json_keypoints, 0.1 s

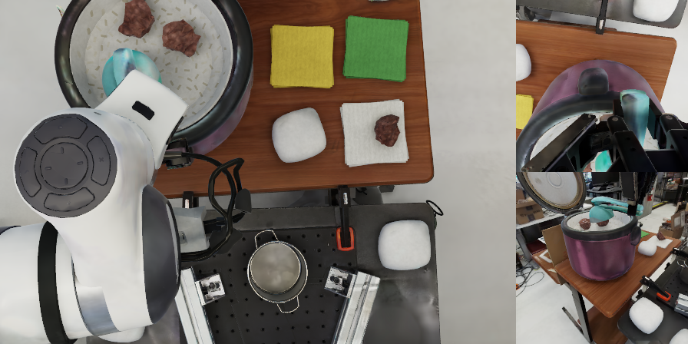R 394 178 261, 9 2 -100, -18 98 1, 25. Camera 328 50 1003, 7 -2 -100, 0 -100 2
{"arm": {"points": [383.0, 175.2, 380.3, 398.4, 156.0, 260.8, 390.1, 200.2, 261.0]}}

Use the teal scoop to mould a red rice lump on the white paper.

{"arm": {"points": [394.2, 178.1, 359.2, 407.9, 169.7, 239.9, 404.5, 189.6, 239.8]}}
